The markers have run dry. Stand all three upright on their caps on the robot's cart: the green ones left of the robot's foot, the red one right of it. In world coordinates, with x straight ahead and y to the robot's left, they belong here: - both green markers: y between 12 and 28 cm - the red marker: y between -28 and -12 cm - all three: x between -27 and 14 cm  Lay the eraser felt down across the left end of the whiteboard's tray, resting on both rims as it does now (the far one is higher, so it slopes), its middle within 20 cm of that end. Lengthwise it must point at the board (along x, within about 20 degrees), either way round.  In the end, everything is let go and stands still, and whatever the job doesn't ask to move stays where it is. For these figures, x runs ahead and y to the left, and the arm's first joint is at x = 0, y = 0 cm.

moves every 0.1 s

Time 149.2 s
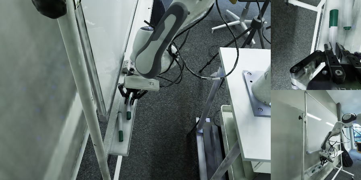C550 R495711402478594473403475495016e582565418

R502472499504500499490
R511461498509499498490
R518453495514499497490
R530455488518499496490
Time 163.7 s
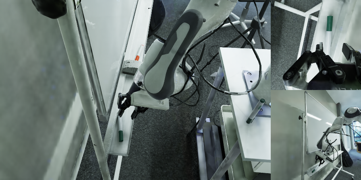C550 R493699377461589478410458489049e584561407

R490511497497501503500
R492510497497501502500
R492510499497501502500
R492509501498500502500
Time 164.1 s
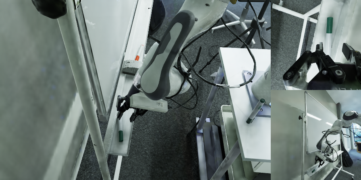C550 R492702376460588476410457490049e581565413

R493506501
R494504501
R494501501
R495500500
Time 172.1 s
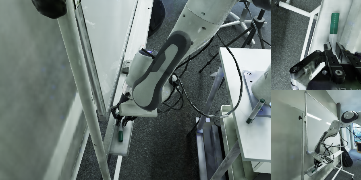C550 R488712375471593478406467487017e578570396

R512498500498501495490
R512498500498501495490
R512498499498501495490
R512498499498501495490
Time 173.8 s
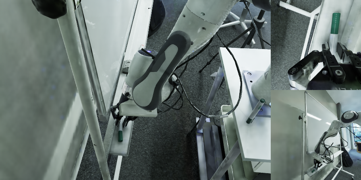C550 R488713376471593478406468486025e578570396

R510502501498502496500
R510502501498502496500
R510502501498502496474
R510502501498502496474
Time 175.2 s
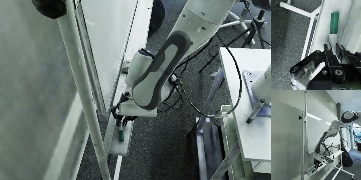C550 R488713376472593478406468487018e579570396

R510501500498501497490
R510501500498501497490
R510501500498501497490
R510501500498501497490
R510501500498501497490
R510501500498501497490
R509495500498501497490
R509490500498501497490
R511479500500501497490
R513468500503501497490
R519452498509502498490
R524436493514502499490
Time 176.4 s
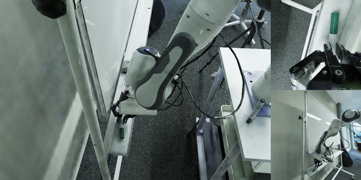C550 R488709378473595484406470484018e582567391

R536436485517503500490
R548442479519504500490
R549457481515504500490
R553467483515505499490
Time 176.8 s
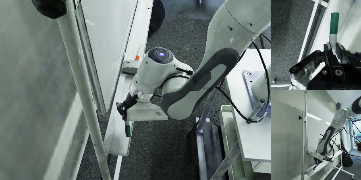C550 R496697373470595504407472478018e598559373

R554473487516505499490
R548476491514505499490
R549478488515505500490
R550481488516505500490
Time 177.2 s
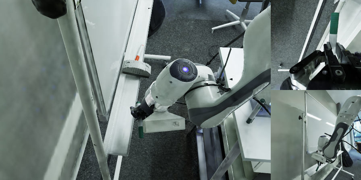C550 R509691369470593521406475475018e615558360

R546484491515505500490
R547485490516505501490
R548485492517505501490
R546486494517506501490
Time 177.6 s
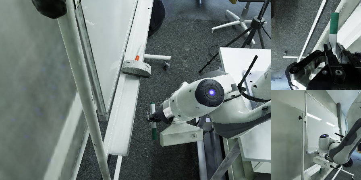C550 R521686366469587538406478473018e633561350

R547486494518506501490
R549486494518506500490
R549486496518505500490e553513489
R550486496517505501490
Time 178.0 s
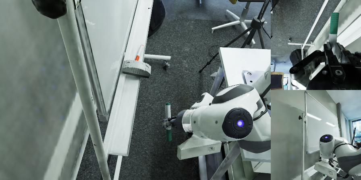C550 R534683363469578555406483471018e650566344

R551487497517506501490
R553487497517506500490
R541490499512505500490
R541489498512505500490
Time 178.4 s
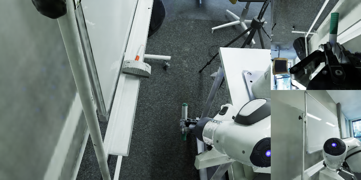C550 R547680361469567567405486471018e664571343

R543489498512506499490
R549488497514507499490
R541490495511505499490
R543491494511505499490
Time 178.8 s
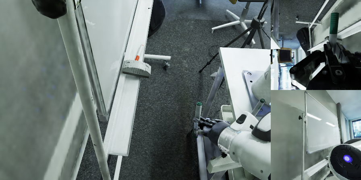C550 R558677361471557577404489473018e672574344

R546492495511505499490
R552492496513506498490
R543494496510505498490
R545494496510505498490
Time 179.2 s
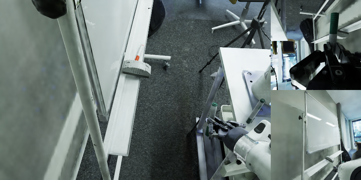C550 R570675360474548584404492474018e678576345

R547493497510506498490
R553493497511507498490
R545494497509506498490
R546494497509505499490
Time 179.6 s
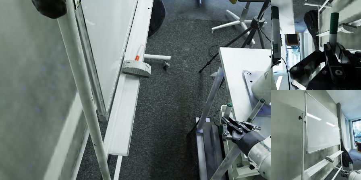C550 R582674360477539589403495477018e683578347

R549494498509506498490
R555494499510507498490e504491508
R546495498508506498490e501490506
R548496498507506498490
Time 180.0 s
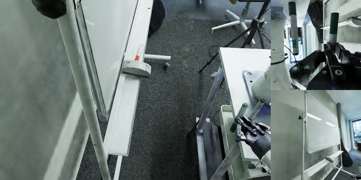C550 R593673361480529594402496480017e686579348

R551495499507507497490
R554495500507507497490
R550496499505507497490
R544503499503506497490
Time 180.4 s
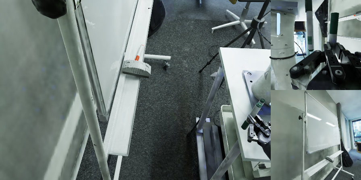C550 R603672362483521596402498483017e688580349

R538509499502506497490
R533512499502507497490
R529511499502507497490
R524509498502506498490
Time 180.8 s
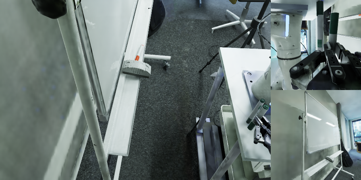C550 R610675362485518597401499485017e689581349

R519509498501506498490
R517509497500506498490e489498494
R515509497500506498490
R515509497500506498490
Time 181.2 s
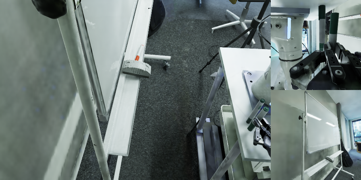C550 R610678363485516598401499485017e689584347

R515509497500505497490
R515507497500505498490
R515504496499505498490
R515502496499505498490
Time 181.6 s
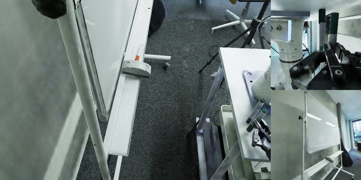C550 R610680363486515598401499486017e688586346

R515500496499505498490
R515500497499505498490
R515499497499505498490
R513499497498504498490
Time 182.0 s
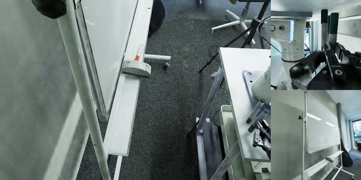C550 R612680362488515598401500488017e688586346

R509499498498503498490
R507499499
R505498500
R503499500
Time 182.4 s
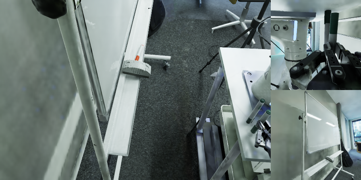C550 R614680361491516598400501490017e687585346

R501499501
R500499502
R499500503
R499500503
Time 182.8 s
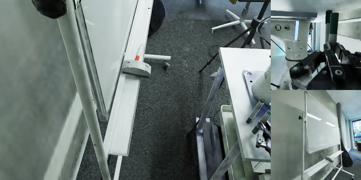C550 R615680361491517598400501491017e686583346

R499500504
R498500503
R498499502
R498500500
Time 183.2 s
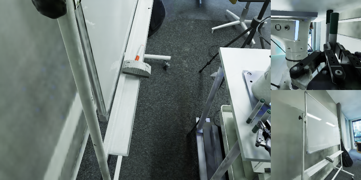C550 R615680362492517598400502491017e686583346

R498500500
R498500499
R498500499
R498500499
R498500499
R497500499
R497500500
R497500500
R498500500
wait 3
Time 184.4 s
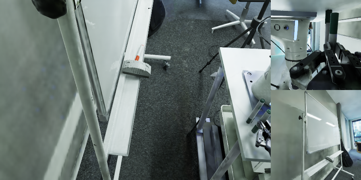C550 R614680362491517598400501490017e686583346

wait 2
R499503500
R499506500
R499506500
R499509500
R500511500
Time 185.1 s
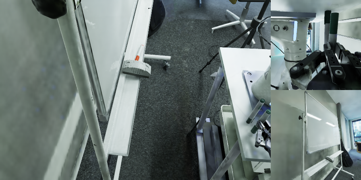C550 R614680362490517598401501490017e686583346

R500513500
R501513500
R501514500
R501514499
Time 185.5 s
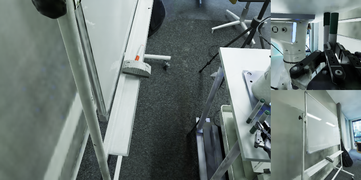C550 R613682362488517598401501488017e687584346

R502514499
R502515498
R502515498
R502515497
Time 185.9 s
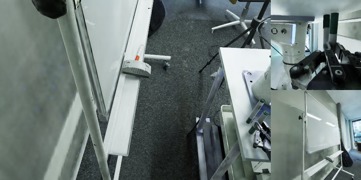C550 R613683363488516598401501488017e687585345

R502513496
R503512496
R503511495
R503510495
R503510495
R503510495
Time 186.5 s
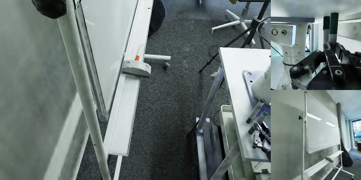C550 R613684363489516598401501488017e687586345

R502509496
R500500500500500500490
hold
hold
hold
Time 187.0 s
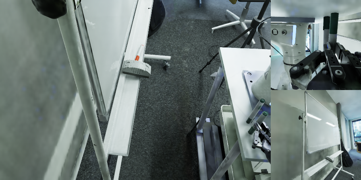C550 R613684363489516598401501489017e686586345

R500500500500500500540
R500500499500500500540
R500499489496497498540
R500497479492495496540
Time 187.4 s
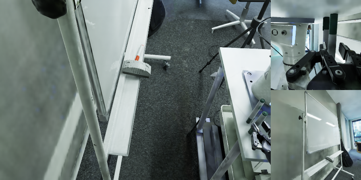C550 R613685362488517598401501488039e686586345

R488495472486492494540
R478493469482490491540
R479491477485492491534
R472491490487493491525
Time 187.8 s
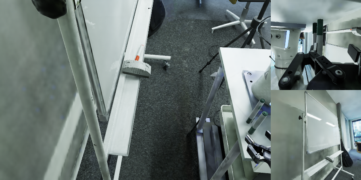C550 R607685352481532593402503479076e686582347

R465492501489494491516
R458495507489493491507
R466495509492495492500
R465496509491495492500e475470506
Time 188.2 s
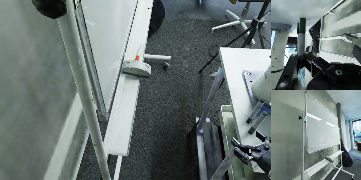C550 R595684351478542588404505473087e683577347

R464497507491494492500e473469506
R459497506489493491500
R469496506491495492500
R468496508491494491500
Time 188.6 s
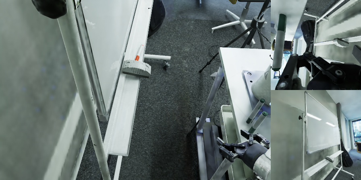C550 R582684351475551582406506467087e677573346

R466497508490493491500
R461498508489492491500
R469498508491494492500
R468498510491493491500
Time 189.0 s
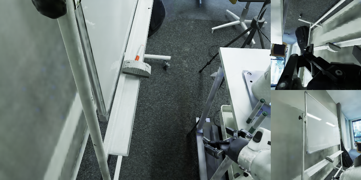C550 R570684352473559576408507461087e671570346

R466498510490492491500
R462499511489491491500
R471498510491493491500
R470499512491492491500
